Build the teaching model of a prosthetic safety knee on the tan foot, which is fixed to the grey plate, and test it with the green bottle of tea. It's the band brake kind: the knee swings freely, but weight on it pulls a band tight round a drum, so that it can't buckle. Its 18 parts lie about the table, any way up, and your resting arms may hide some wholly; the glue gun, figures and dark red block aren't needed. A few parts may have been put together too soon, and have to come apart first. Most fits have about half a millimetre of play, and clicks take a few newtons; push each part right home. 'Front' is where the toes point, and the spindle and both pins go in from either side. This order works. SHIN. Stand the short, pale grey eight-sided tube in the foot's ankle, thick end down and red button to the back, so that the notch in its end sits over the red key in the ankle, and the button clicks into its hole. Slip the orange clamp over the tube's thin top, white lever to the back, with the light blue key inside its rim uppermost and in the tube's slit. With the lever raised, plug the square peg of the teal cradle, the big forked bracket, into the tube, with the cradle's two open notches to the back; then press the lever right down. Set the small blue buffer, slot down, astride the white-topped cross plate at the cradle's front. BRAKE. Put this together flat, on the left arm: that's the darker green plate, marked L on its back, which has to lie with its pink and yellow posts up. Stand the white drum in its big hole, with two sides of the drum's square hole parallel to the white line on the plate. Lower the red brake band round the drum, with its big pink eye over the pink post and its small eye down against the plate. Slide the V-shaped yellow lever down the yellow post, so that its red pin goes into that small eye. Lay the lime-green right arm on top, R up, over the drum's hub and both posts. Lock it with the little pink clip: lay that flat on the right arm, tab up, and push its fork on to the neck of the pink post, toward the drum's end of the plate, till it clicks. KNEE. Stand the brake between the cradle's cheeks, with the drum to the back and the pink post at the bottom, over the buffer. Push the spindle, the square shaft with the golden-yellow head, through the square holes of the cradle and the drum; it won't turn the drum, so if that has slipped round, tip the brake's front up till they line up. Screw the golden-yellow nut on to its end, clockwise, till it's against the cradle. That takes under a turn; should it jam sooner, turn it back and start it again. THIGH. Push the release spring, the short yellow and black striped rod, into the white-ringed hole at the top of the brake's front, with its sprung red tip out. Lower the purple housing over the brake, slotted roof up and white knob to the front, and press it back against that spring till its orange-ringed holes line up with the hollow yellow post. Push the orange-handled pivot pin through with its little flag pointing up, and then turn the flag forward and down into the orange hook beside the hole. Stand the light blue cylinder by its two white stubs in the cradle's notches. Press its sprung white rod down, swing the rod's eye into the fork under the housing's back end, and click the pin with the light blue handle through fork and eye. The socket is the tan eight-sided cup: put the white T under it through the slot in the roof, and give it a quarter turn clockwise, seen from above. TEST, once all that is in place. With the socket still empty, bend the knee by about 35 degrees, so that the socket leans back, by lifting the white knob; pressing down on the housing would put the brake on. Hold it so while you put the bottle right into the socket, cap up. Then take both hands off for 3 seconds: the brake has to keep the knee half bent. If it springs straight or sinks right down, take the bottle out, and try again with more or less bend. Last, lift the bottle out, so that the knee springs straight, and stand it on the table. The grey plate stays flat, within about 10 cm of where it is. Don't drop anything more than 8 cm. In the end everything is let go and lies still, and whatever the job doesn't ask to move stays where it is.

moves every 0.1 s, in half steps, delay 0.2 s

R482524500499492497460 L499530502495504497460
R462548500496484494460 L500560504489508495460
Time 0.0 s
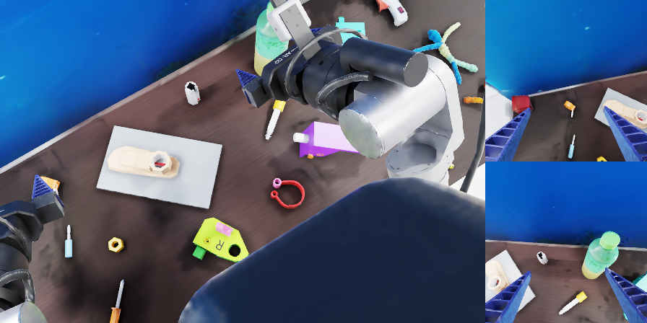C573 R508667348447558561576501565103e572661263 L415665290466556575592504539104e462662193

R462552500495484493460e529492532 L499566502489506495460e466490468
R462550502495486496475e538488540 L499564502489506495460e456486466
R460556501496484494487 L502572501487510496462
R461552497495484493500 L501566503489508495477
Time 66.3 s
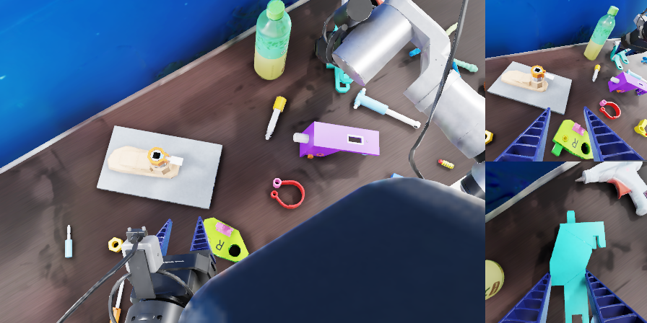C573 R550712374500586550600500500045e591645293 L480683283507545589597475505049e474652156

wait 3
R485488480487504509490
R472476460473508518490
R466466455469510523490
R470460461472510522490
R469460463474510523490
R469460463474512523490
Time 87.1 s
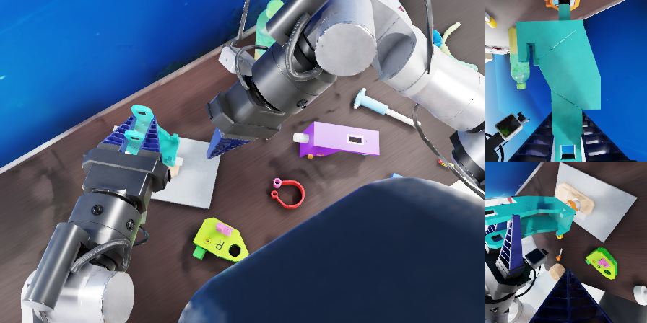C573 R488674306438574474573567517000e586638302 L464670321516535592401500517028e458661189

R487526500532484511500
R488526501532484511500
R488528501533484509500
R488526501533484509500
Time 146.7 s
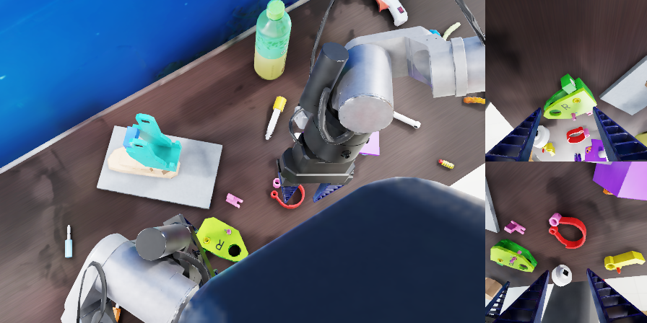C573 R527704296479594473596525510054e599609313 L487708273514597519456488589074e445655202

L508496506495534515500
L513494506494536513500e487470560
L510494507495536515500e484464566
L505496509497536516500
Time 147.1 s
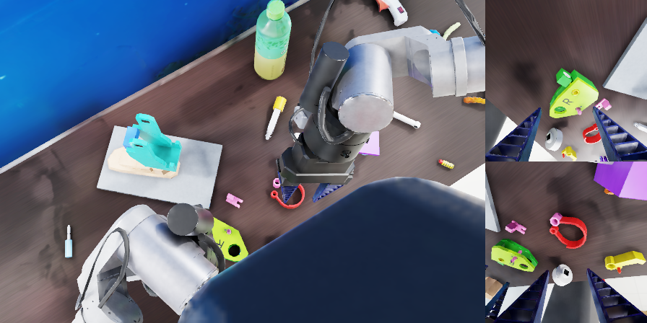C573 R527704296478594473596525510054e599609313 L489707274508599513482489598074e442651214

L508496506495536515500
L510494507494534513500e500462560
L510494507494534513500e499456562
L506494512497536516500
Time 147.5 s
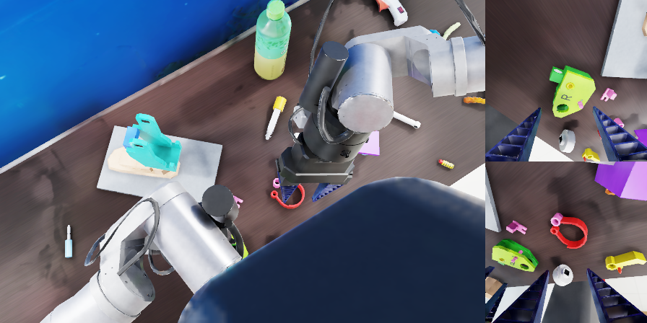C573 R526704296478594473596525510054e599610313 L491705276501600508509492599074e442645226

L510496507495534515500
L511498505496534513500
L505508504497522510500e502460538
L502514501497510505500e492460531
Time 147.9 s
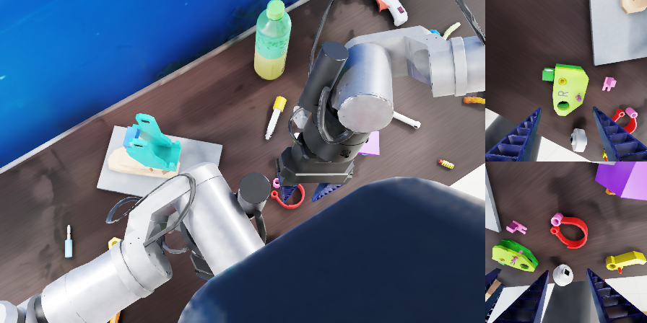C573 R526704296478594473596525510054e599610313 L493704278493600506534497594074e443638236

L491514505500506504500
L496514500499504502500
L497514501499504502500
L499514502499504502500e499478517
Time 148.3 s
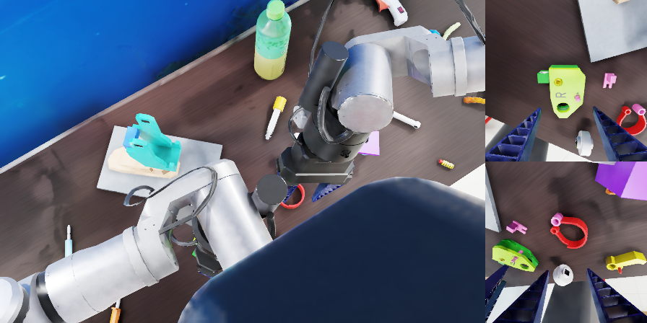C573 R526704296478594473596525510054e599610313 L494706278490599506542499591074e443633241

L502510501e498474519
L495504502
L496502498
hold
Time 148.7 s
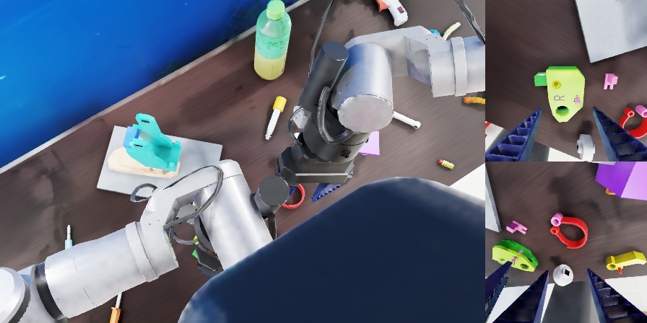C573 R526704296478594473596525510054e599610313 L494708278490599506544499590074e443630243

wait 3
L498510499499502502500
L497518501498504504500
L497520501
L499512502
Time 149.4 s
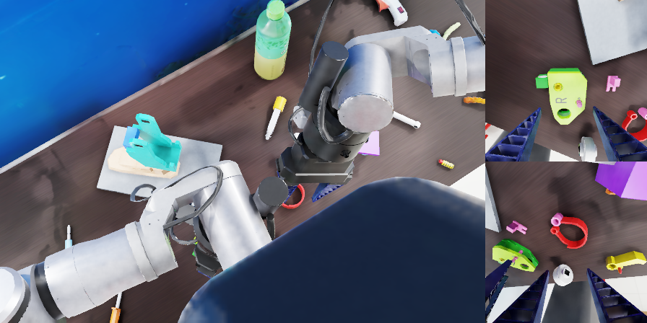C573 R526704296478594473596525510054e599610313 L493709278489599505544500590074e443630243

L500510500e499492506
L502512501e501492507
L497512501
L497514501
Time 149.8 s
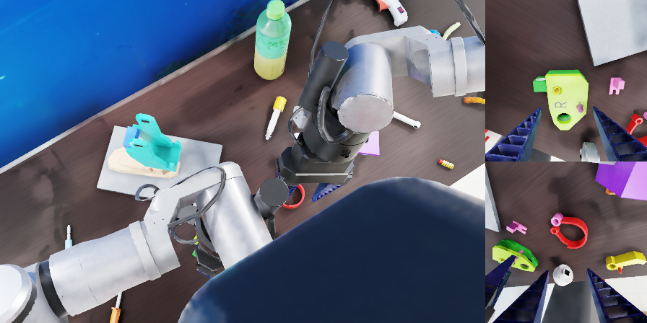C573 R526704296478594473596525510054e599610313 L493712278488599505545501589074e444630244

L499512502
L500508500498500499460
L503502499498500499460
L504500500500500500460
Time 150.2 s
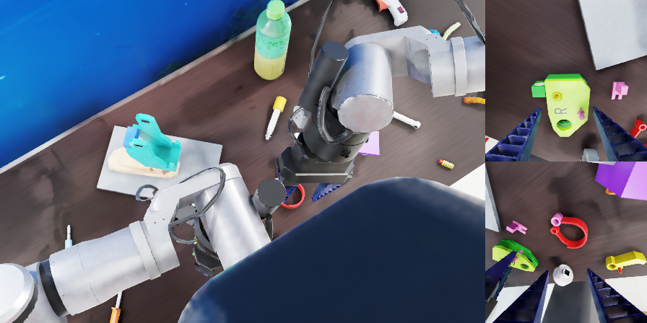C573 R526704296478594473596525510054e599610313 L492714279488599505545501589074e444630244

L505500498500500500460
L503500499500502500460
L500500500500500500460
hold
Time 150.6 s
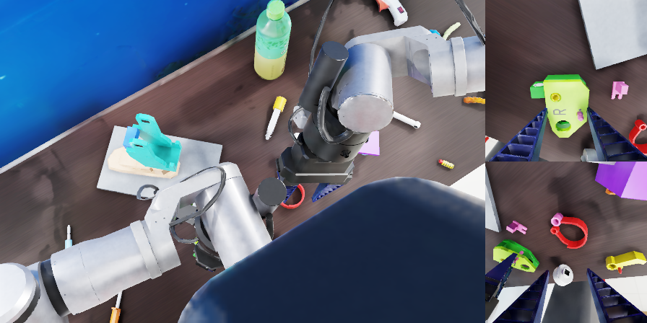C573 R526704296478594473596525510054e599610313 L492715279488599504545502589056e444630244

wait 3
L500498500496500494490
L501496498493500486490
L499494502493500483490
L499492502493500486490
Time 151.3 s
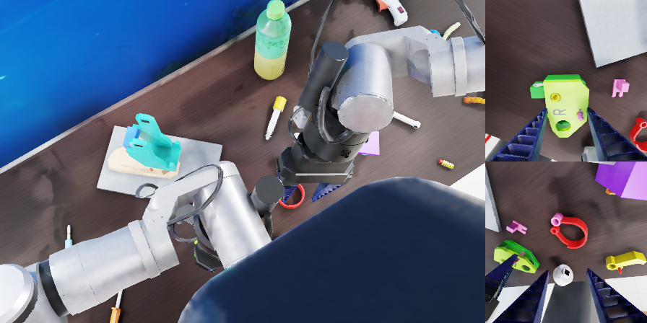C573 R526704296478594473596525510054e599610313 L493714278491600503546502589056e444630244

L499490502497498492490
L498488504
L502486501
L499490502
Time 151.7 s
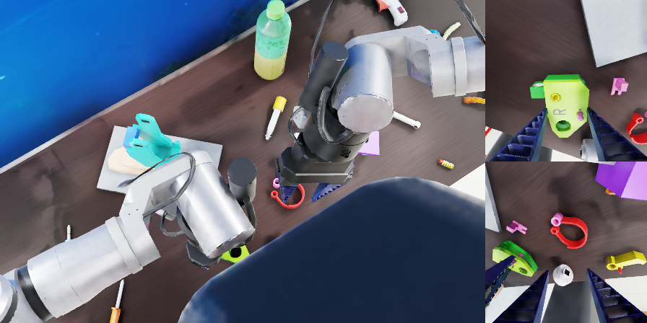C573 R526704296478594473596525510054e599610313 L492713278498600499546501589056e441629242

L498488504
L497486501
L498484504
L499490502
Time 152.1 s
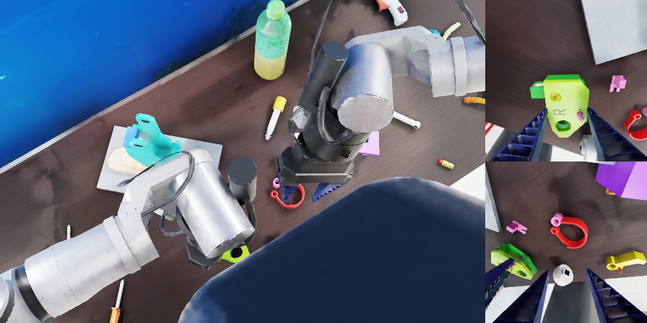C573 R526704296478594473596525510054e599610313 L493711278499600499546501589056e440629242

L498494504
L499498502
hold
L499498502
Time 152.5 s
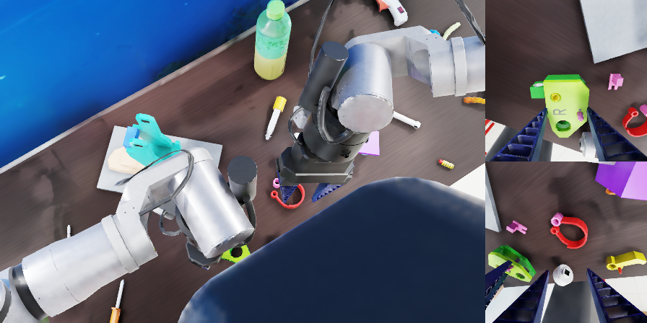C573 R526704296478594473596525510054e599610313 L493710278499600499546501589056e440628242

L499498502
hold
R485500490506508512460 L496504503497490492490
R469498481508514524460 L495510502494480484490
R469496472509516528460 L490514502491474482490
R468496474509516528477 L493514501491476482490
R468494469507514528493 L495508502496486489490
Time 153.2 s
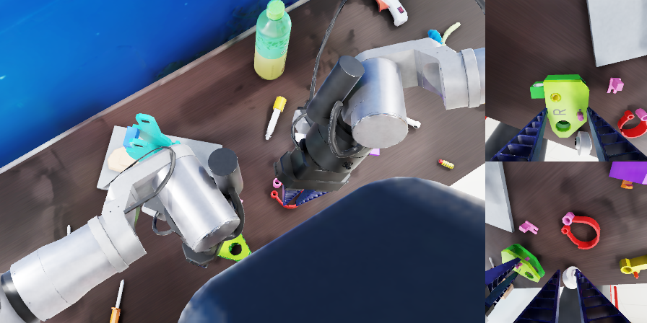C573 R523704294469592478594533506023e602609311 L492710279504600498540501592056e438628240

R467494471507514528500 L498504499500494496490
R467496471509516528500
R467496471508516530500
R467494467506516529500
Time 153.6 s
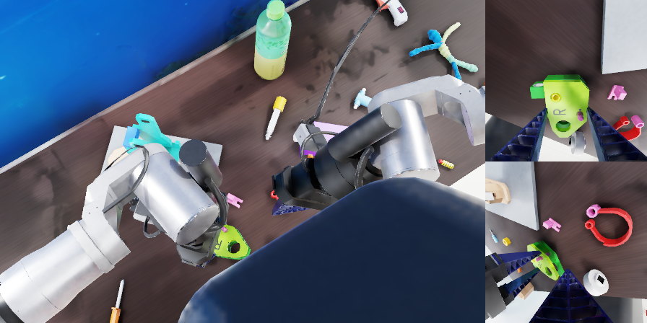C573 R515703290448585489585552498000e609611306 L491712279513599495530501595056e436630237

R467496471507516528500
R466498475505516527500
R469500481503514521500
R481504489502510514500
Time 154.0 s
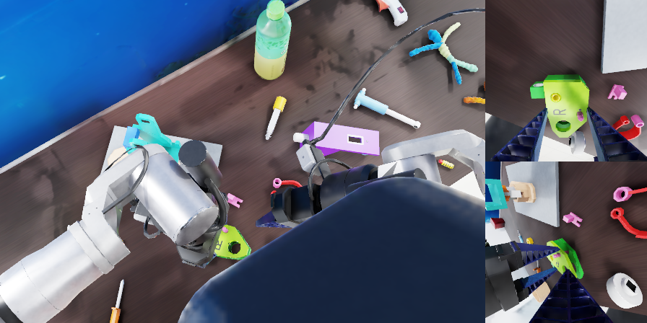C573 R507702284429570503570571493000e617623292 L491712279513599495529501596056e436630237

R485506495501506507500
R487508500
R486508502501502503500
R488508501e494518484
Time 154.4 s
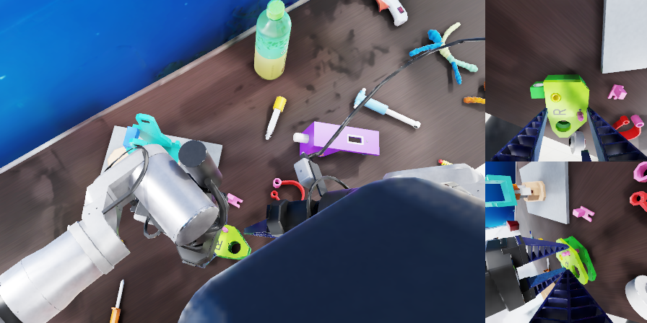C573 R502703282423563508563577490000e619631282 L491712279513599495529501596056e436630237

R489506499
R490506502502502501500
R491508500
R494506499
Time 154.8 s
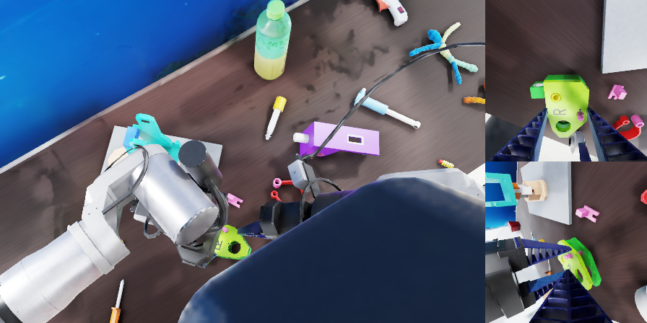C573 R499704282422562509561579490000e617634279 L491712279513599495529501596056e436630237

R497504501
hold
hold
hold
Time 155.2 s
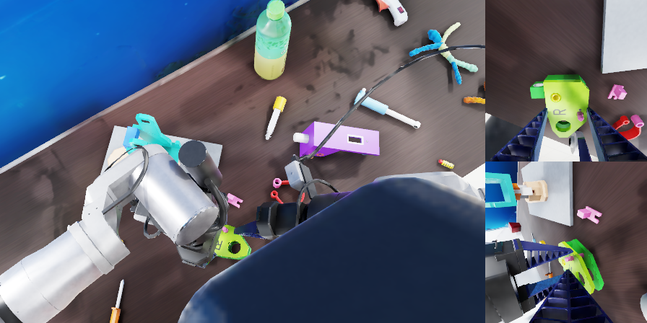C573 R498705282422561509561579490000e616636278 L491712279513599495529501596056e436630237

R496502500
R490502502501500503500
R488502501
R488502501
R493500501
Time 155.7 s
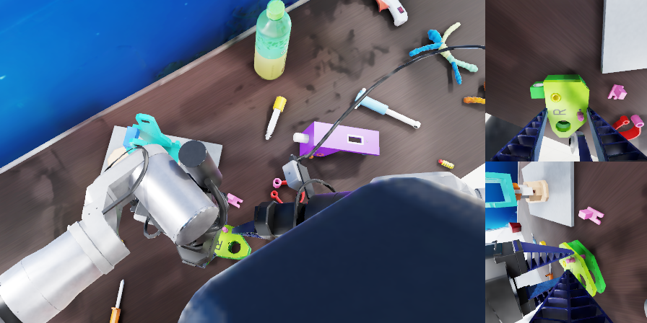C573 R497705282421561510560579490000e615637278 L491712279513599495529501596056e436630237

R492502503501498498500
R490504502
R488502503
R491504500
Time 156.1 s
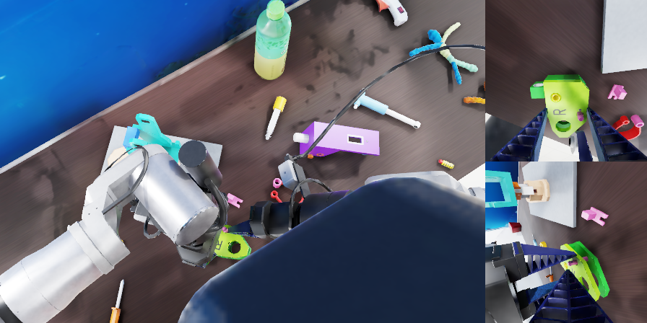C573 R495705282421561509560579491000e614638279 L491712279513599495529501596056e436630237

R491504500
R489504499
R493502501
R498504499
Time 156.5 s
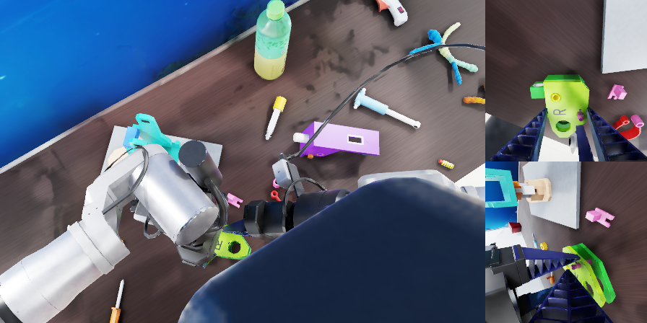C573 R493706283421561509560579491000e612639280 L491712279513599495529501596056e436630237

R503506499
R503508499
R501508498
R503508499
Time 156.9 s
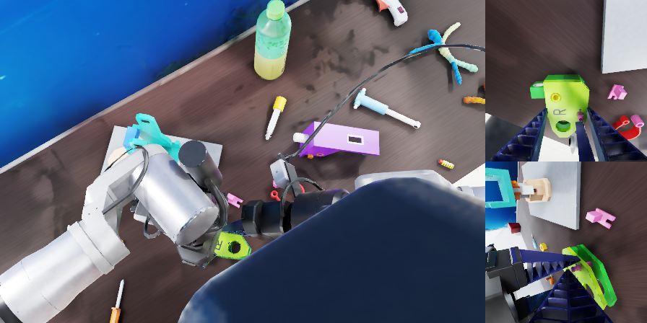C573 R492707283421561509561579491000e611640280 L491712279513599495529501596056e436630237

R504510500
R503504499
hold
hold
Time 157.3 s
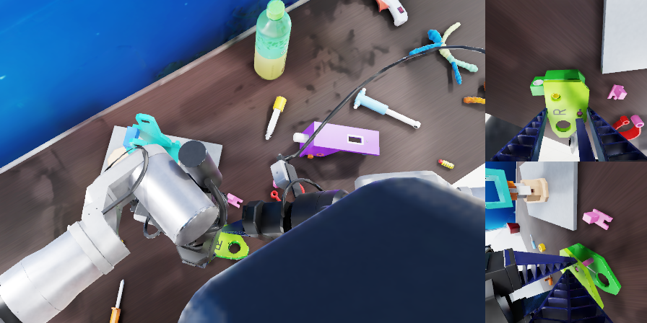C573 R493708283421561509561579491000e611640280 L491712279513599495529501596056e435630237

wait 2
R517482497 L500494500
R533464496 L500490500
R540460499501496498500 L496482500499502502490
R538464500502492496500 L494476499
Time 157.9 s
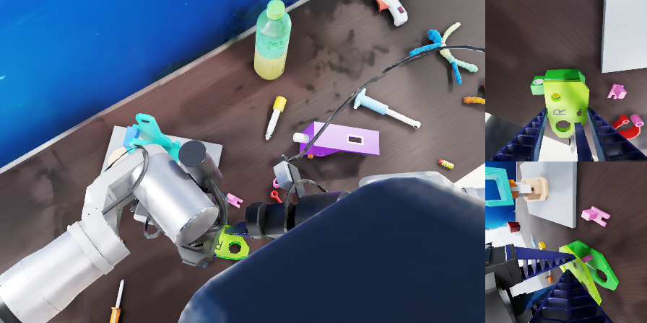C573 R494707282421561509561579491000e612639279 L492712279513599495529501596056e435630237

R535478506503484488540 L480480499501512503490
R531488508505478485540 L467486495503522504490
R532498513508470479540 L451500492504530506490
R532502511507468477523 L443510490503536508490
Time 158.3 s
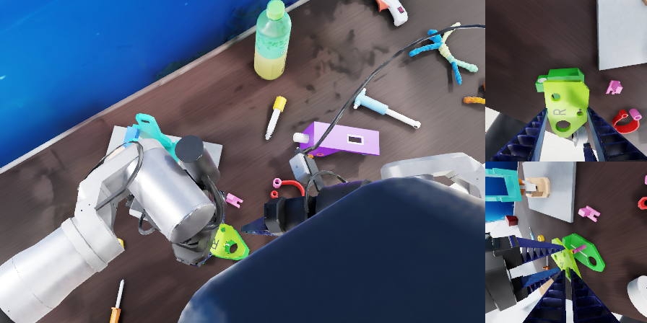C573 R502701282424564505564577495009e618629285 L490708279512599495533501594056e434628238

R532502517509468477510 L437516488505536509490
R534504516507468477500 L437514492505536507490
R533504518507468477500 L439516489503536508490
R532504517508470479500e471468533 L443514490503534508490e484498479
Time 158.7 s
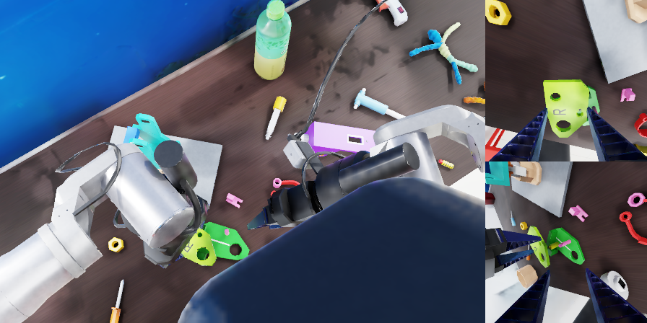C573 R510701283436576490575564517051e611614303 L478709277506600496558500581056e429625235

R520502514506484487500e487488514 L463510493502520505490e488502483
R518502513504486487500 L472512493501514503490
R521502512505480485500 L469516494503518504490
R518502513504480487500 L469518492502518505490
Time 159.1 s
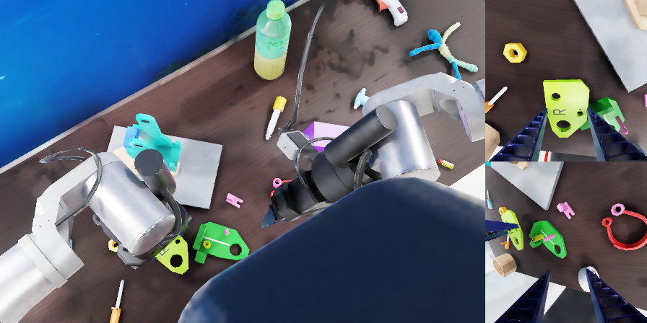C573 R515701285449584483578554533051e606608309 L468711276501600497573501568056e426624231

R511502505502490492500 L483512494499510502490
R508500506503494493500 L493514497
R510502503502492492500 L495518497500500500490
R507500503501490494500 L495518496
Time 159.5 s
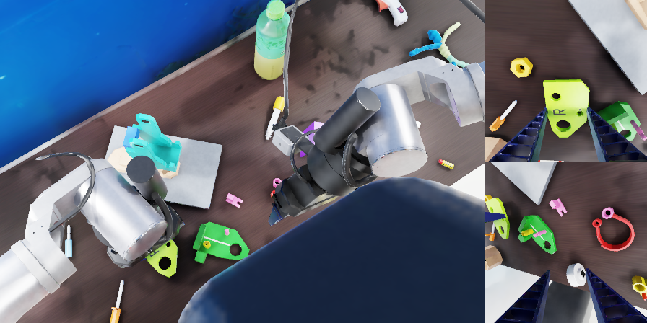C573 R519702287458589480578546543051e603606312 L464714275499600499579501561056e425624230

R509502504501492494500 L497516496499502502490
R509500504503492495500 L499516497
R507500503503492495500 L499516497500504500490
R507500503501494494500 L497514496
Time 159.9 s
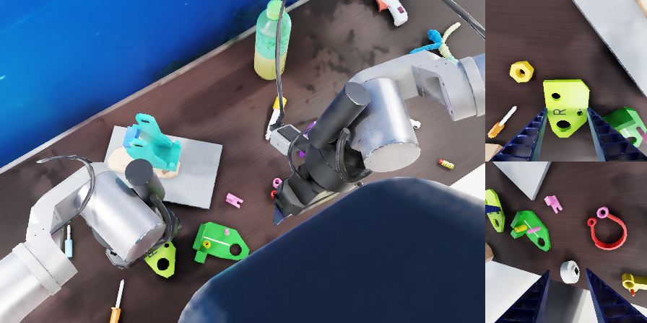C573 R521702288463591478577542548051e601605313 L463717275499600499580502561056e425625229

R505500503500496496500 L497512496
L498508499
L501504498
hold
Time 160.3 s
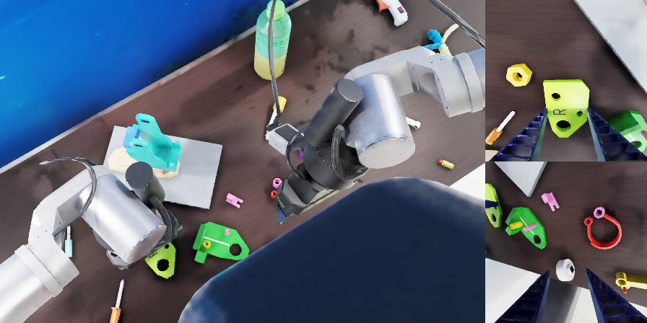C573 R522702288467592478576540551051e600605313 L462719275499600499580502560056e425626229

hold
L501504498
L501506498
L500506500
L500506500
L500504500
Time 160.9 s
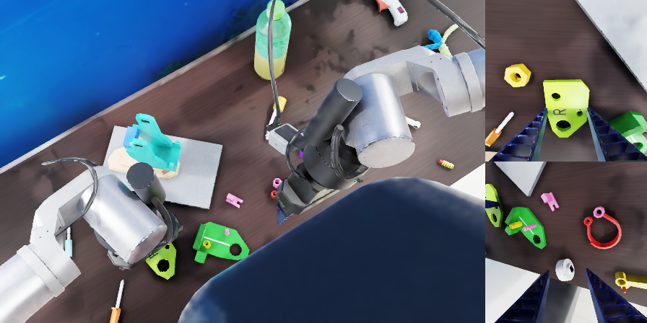C573 R522702288467592478576540551051e600605313 L463720275499600499580502559056e426626229

L500506500
L500504500
L500500500
hold
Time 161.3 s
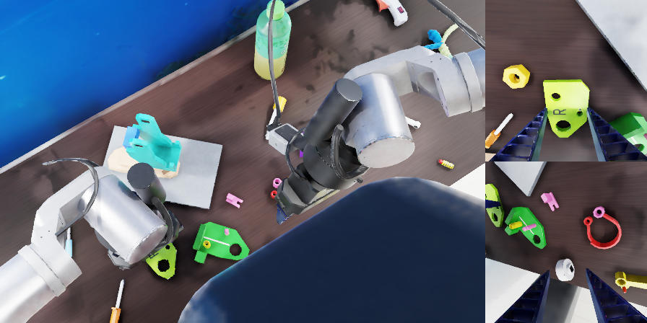C573 R522702288467592478576539551051e600605313 L463720275499600499581502559056e426626229

L500498500
L498496499
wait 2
L498498499500500500516
L498498499500500500516
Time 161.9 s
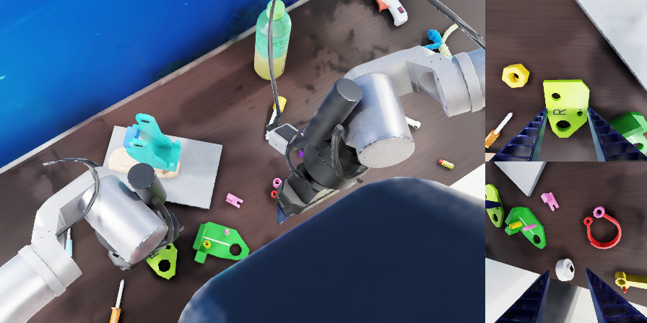C573 R522702288467592478576539551051e600605313 L463720275499600499581502559056e426626229

L498500499500500500514
hold
hold
hold
